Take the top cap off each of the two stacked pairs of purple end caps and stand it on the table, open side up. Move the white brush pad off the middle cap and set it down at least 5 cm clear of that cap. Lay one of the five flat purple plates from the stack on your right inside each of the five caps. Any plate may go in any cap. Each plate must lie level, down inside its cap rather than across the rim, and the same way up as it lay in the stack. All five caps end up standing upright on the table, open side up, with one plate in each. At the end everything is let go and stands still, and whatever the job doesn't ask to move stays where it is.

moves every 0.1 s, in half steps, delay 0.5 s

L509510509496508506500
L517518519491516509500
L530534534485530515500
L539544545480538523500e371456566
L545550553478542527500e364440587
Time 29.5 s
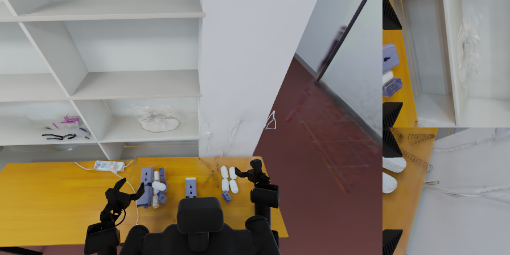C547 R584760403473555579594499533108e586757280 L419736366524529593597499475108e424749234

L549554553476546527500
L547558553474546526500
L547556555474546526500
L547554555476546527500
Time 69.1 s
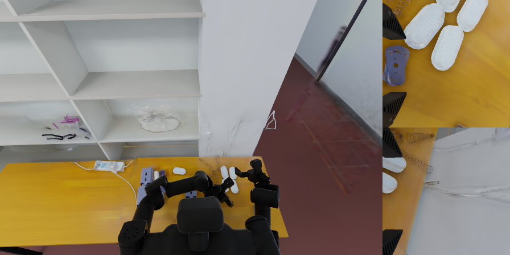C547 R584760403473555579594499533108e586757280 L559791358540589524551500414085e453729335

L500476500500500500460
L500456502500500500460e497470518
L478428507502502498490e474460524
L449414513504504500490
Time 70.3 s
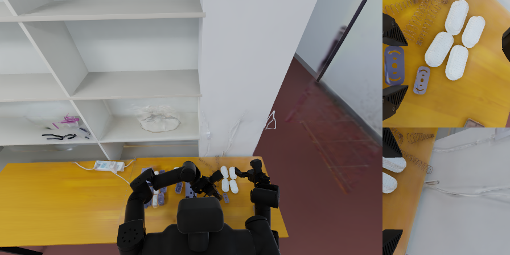C547 R584760403473555579594499533108e586757280 L539776361543589518541499409066e434720338

L375500514502516500490
L373502514500516502490
L373502514500516502490
L373502518500516500490e441482428
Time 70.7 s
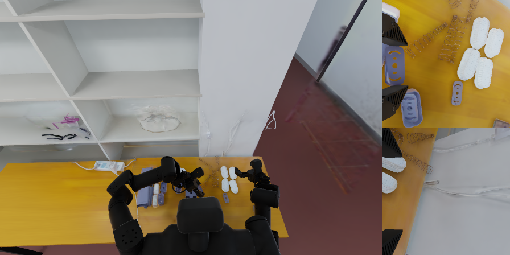C547 R584760403473555579594499533108e586757280 L516775365545588514532499405066e413714333

L373506518500518500490e454492433
L373510518500518500490
L397528513498512502490
L421544513498504502490
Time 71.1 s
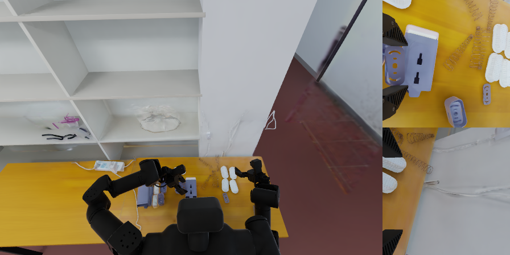C547 R584760403473555579594499533108e586757280 L487775369546588508517500401066e391703319

L462542504
L484534499498502500490
L500518498
L502508498
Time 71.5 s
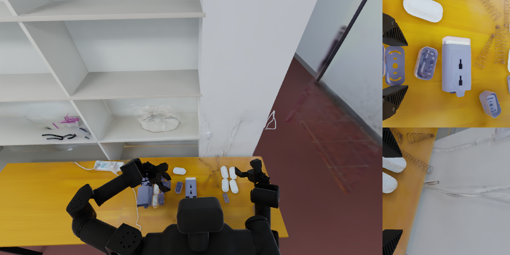C547 R584760403473555579594499533108e586757280 L461776373547588502503501400066e382701307

hold
hold
hold
hold
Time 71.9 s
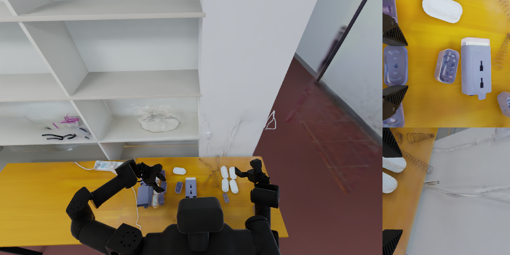C547 R584760403473555579594499533108e586757280 L454782374547588501501500400066e381702305

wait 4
L500500500500500500514
L500500500500500500509
L504480498500498500506
L510460497
L553456493502496498500
L591466488502492496500
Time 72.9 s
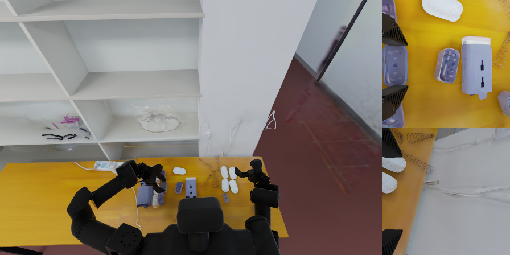C547 R584760403473555579594499533108e586757280 L454783374547588500501500400066e382702305

L620482476502494496500
L624490476502494496500
L628494470500494496500e545544551
L626496472502492498500e557554552
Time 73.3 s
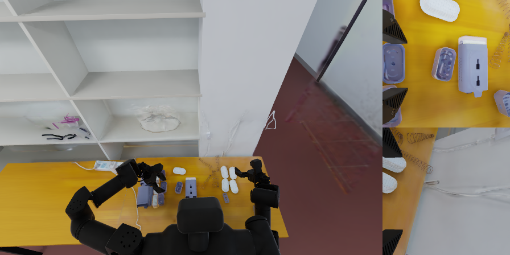C547 R584760403473555579594499533108e586757280 L456779373547588500503499400073e382701306

L630494470500494494500
L626494472500494494500
L624496474500492496500
L626496474500492496500
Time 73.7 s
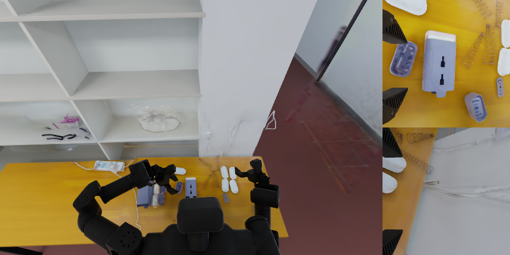C547 R584760403473555579594499533108e586757280 L476776370549587504509500400073e386703312

L624496476500492496500
L624496476500492496500
L624498476498490496500
L624500474498490496500
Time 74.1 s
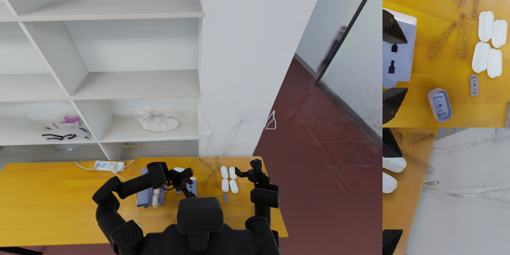C547 R584760403473555579594499533108e586757280 L506776364550586508516500401073e402715324

L611530481498492496500
L599558486496494496500e566512498
L566576496e534494506
L542576507
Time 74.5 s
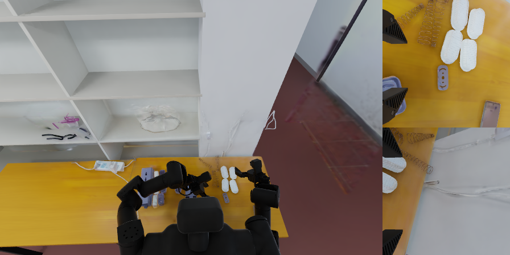C547 R584760403473555579594499533108e586757280 L532776359551585513522501402073e425728331

L521552511
L516526505
L510506505
L502500504e499490508
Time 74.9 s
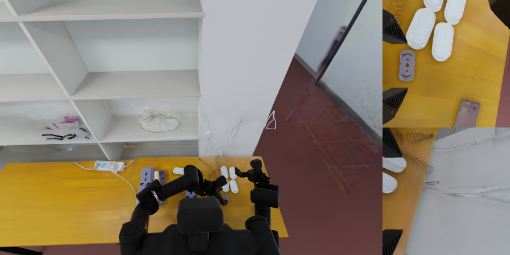C547 R584760403473555579594499533108e586757280 L553781356553583515527500404073e444735331

Le497490508
L496500506
L498502504
hold
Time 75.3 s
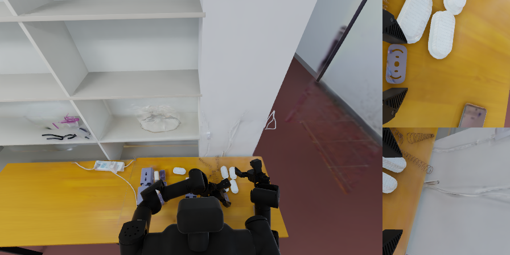C547 R584760403473555579594499533108e586757280 L560792357553584514527499404073e448735331

hold
hold
hold
hold
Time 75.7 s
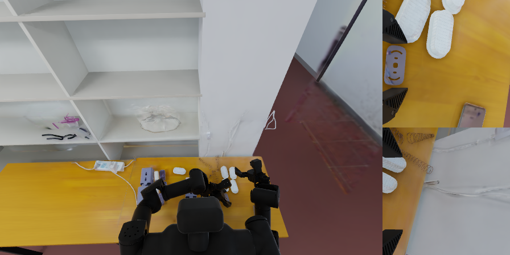C547 R584760403473555579594499533108e586757280 L560792357553584514527499404073e448733332

hold
L500500498500504502500
L502500498500510502500
L504498498500510502500
L504500498500510502500
L504500498500506502500e503480512
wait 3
L502498496
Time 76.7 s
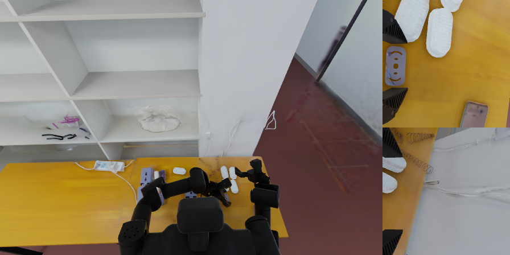C547 R584760403473555579594499533108e586757280 L560792357552585512523499403073e448731334

hold
hold
hold
L500500498500500500460
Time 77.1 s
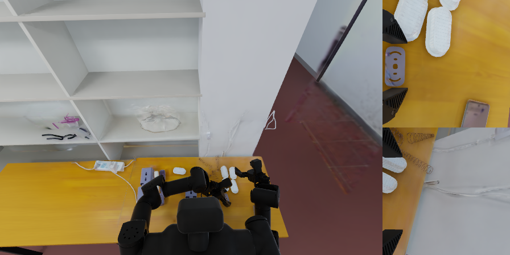C547 R584760403473555579594499533108e586757280 L560792357552585511521500402073e449729335

L500500498500500500460
L500500498500500500460
L500500498500500500460
L500478498500500500460
L500456498
L485422511e482460523
L465404522e464446530
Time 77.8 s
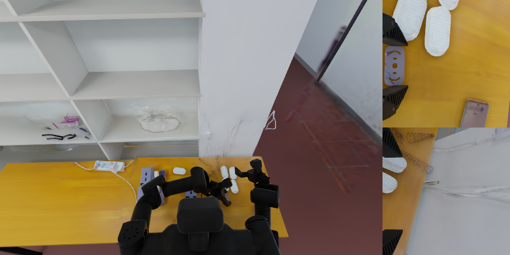C547 R584760403473555579594499533108e586757280 L561792357552585511521500402066e449729335

L421432547
L392468551504502498490
L376492552
L381494548
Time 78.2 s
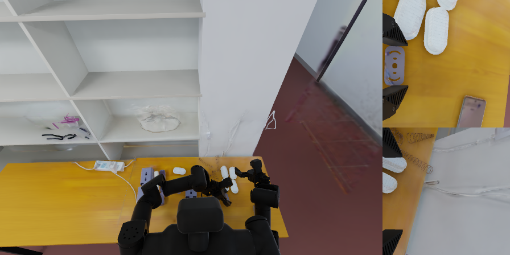C547 R584760403473555579594499533108e586757280 L560788356551585510521499402066e449728336

L381498546
L379498546
L379498546502502500490
L379498546
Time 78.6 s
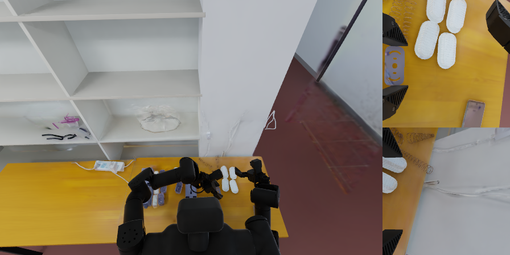C547 R584760403473555579594499533108e586757280 L543776363552585509519499402066e432718339

L377500546e429482453
L377500546e439488452
L381500544
L377502548500500502490
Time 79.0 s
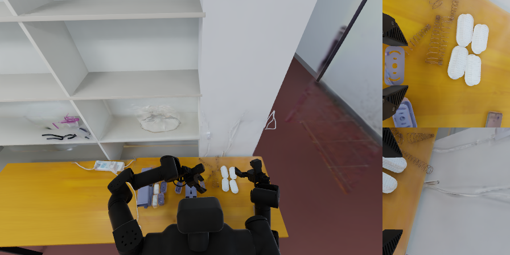C547 R584760403473555579594499533108e586757280 L518775372553585509518499402066e411711333

L374502550
L374502552
L372504550e478504470
L372504550500498500490e485510477
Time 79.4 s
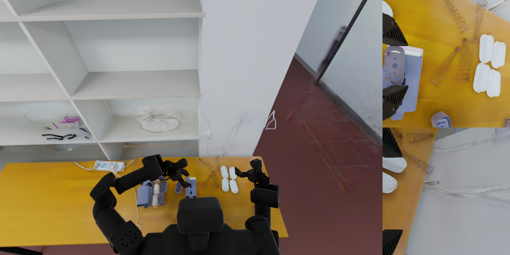C547 R584760403473555579594499533108e586757280 L496775380553585509517500401066e398707325

L401524538
L424542531
L461542511
L486534503
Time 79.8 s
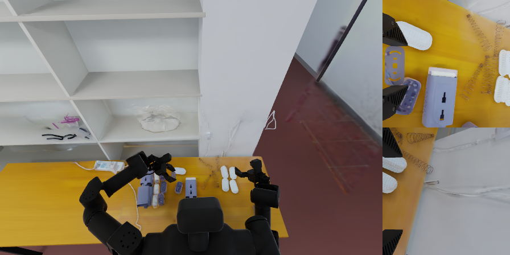C547 R584760403473555579594499533108e586757280 L468775390552585508515500401066e390704317

L500516500
L498506500
hold
hold
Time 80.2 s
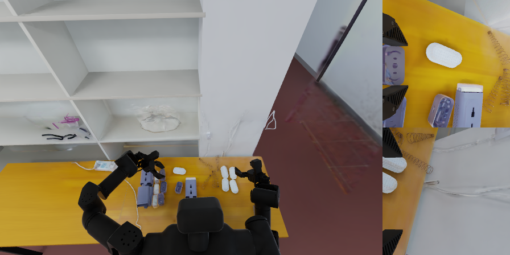C547 R584760403473555579594499533108e586757280 L450780397553585508516500401066e389706315

hold
hold
hold
L498500502502502500525
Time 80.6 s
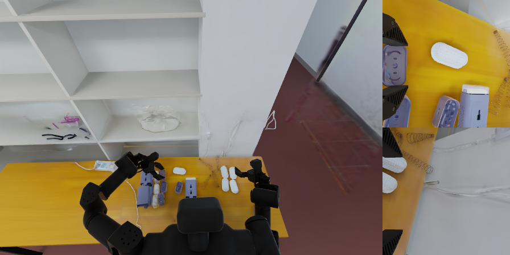C547 R584760403473555579594499533108e586757280 L450783397552585508516499401066e389707315

L498500502500502500525
L498480500500500500521
L502458500500502498510
L494422494500506496500
L483400489502506496500
L452412465505512492500
L430436437503520486500
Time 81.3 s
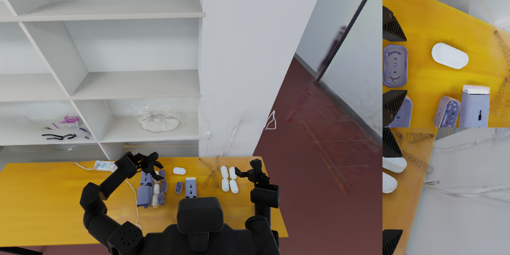C547 R584760403473555579594499533108e586757280 L449783397552585508516500401083e389707315

L411466426501520488500
L409480426501518488500
L430490439501514490500e481504455
L447496458500508494500e490506469
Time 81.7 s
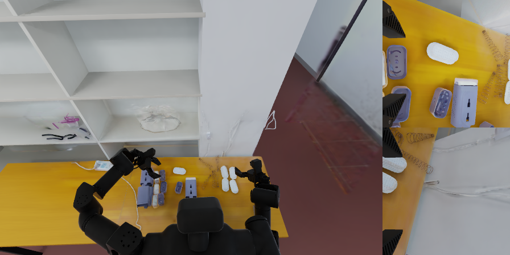C547 R584760403473555579594499533108e586757280 L447770395554584506513499401089e386703313

L477498480
L490498495
hold
hold
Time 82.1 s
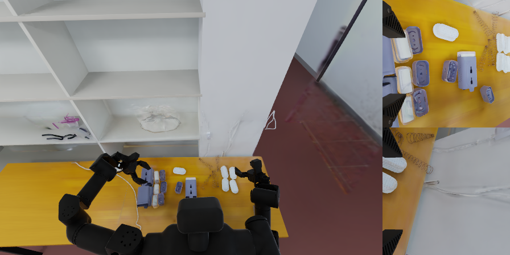C547 R584760403473555579594499533108e586757280 L432760381562578498497500400089e379699300

L522500493500498504460
L543502487499496508460
L578504475497494514460
L600508466497490520465
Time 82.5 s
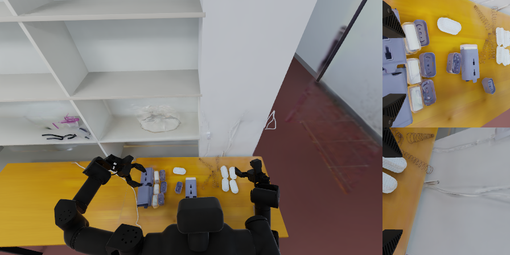C547 R584760403473555579594499533108e586757280 L425760375564577496495500400089e378700296

L617506460497492520478
L617504460497492520488
L621504462497490520500
L621502462499490520500
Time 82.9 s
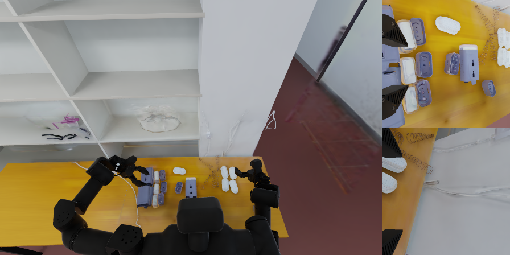C547 R584760403473555579594499533108e586757280 L429761375562578498497499400064e377699295

L619502462499492520500e558542596
L617502464497492520500e587560614
L621504462497490518500
L618502466497488520500
